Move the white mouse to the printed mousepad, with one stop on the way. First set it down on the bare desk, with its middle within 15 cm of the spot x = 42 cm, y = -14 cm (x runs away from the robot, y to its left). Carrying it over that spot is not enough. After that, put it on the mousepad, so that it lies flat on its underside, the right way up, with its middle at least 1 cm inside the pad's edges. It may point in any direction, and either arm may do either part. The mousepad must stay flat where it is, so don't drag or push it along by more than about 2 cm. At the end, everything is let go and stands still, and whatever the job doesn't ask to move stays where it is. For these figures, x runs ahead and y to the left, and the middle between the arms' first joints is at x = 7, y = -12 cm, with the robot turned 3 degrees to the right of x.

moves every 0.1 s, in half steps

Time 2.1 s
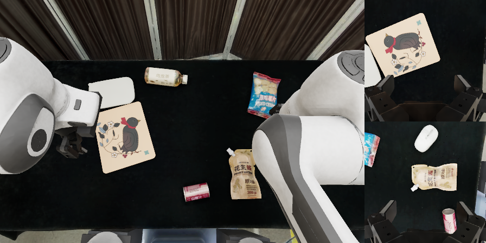C568 R563647290501600498501498400085e561561174 L439644295498600502495502400085e436562176

R516516500500506500500
R530530499500512500500
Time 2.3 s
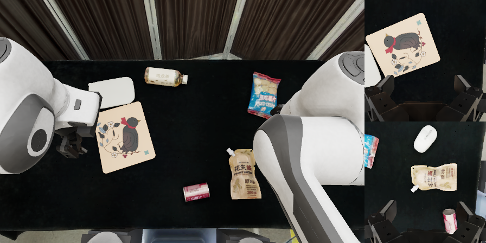C568 R565649290501600498498498400085e560561174 L439644295498600502495502400085e436562176

R554558498502520500500
R566574499502526500500
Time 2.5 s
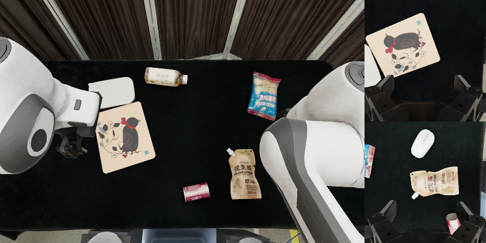C568 R570655290501600498489498401085e559560176 L439644295498600502495502400085e436562176

R578592500502530500500
R581600502502532500500
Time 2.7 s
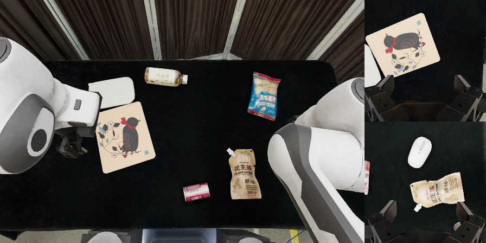C568 R579664289500600499477499403085e559558181 L439644295498600502495502400085e436562176

R579606502502534500500
R574608500502534500500
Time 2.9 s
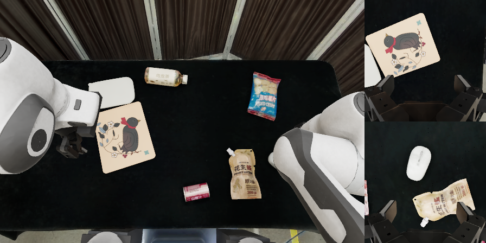C568 R587675289500600499465499406085e559555189 L439644295498600502495502400085e436562176

R564612501502532500500
R557616502502532500500
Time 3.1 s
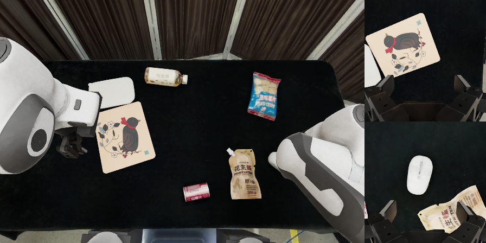C568 R593687289499600500454499411085e562554201 L439644295498600502495502400085e436562176

R540608502500530500500
R528596503500526500500
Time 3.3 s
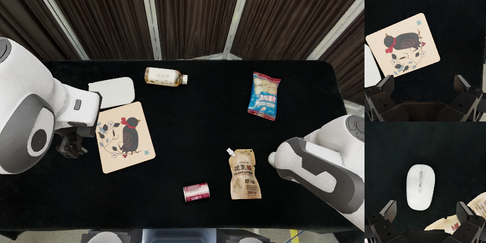C568 R597698288499600499444499417085e566553214 L439644295498600502495502400085e436562176

R511564507502518500500
R505546506502512500500
